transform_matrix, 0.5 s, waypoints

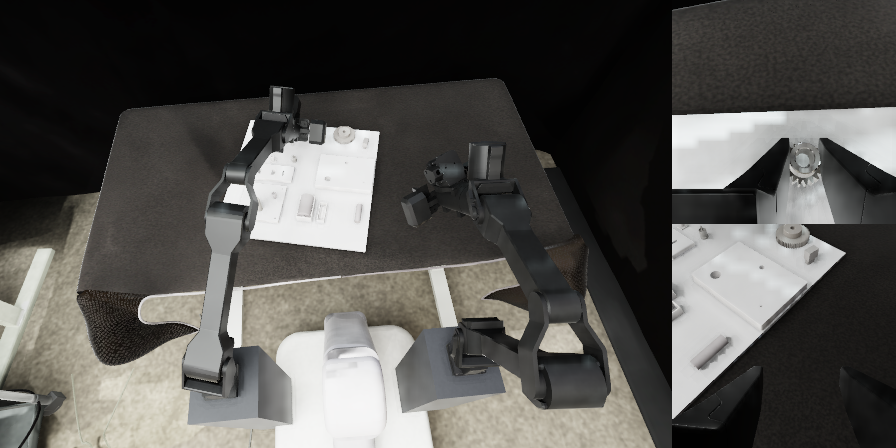R 331 -204 165, 68 34 -65, 45 -89 0, 38. L 652 70 36, 70 -19 -69, -26 -96 0, 12. Camera -116 7 841, 49 -2 -87, -9 -100 -2
right matrix: 0.576 0.449 0.683 0.331 0.291 -0.894 0.342 -0.204 0.764 0.002 -0.646 0.165; gripper: 0.038
left matrix: 0.661 -0.265 0.702 0.652 -0.182 -0.964 -0.193 0.070 0.728 0.000 -0.685 0.036; gripper: 0.012

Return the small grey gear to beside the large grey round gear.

right matrix: 0.577 0.447 0.684 0.331 0.290 -0.895 0.340 -0.204 0.763 0.003 -0.646 0.166; gripper: 0.039
left matrix: 0.657 -0.281 0.700 0.644 -0.191 -0.960 -0.206 0.060 0.729 0.001 -0.684 0.076; gripper: 0.000
